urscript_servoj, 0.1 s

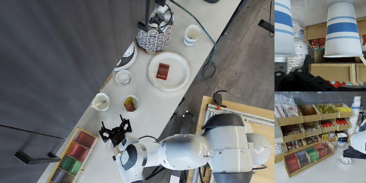R joints 10 11 7 -138 -93 122 146, 558 -7 125, 54 -70 -46, 80 60 3, 88. Camera 393 120 1389, 6 -22 -97, -96 -27 0
servoj([0.1822, 0.1880, 0.1275, -2.4068, -1.6211, 2.1307, 2.5428])
rq_move(1)

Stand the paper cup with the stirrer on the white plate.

servoj([0.1639, 0.2747, 0.1077, -2.3299, -1.6609, 2.1590, 2.5195])
rq_move(0)
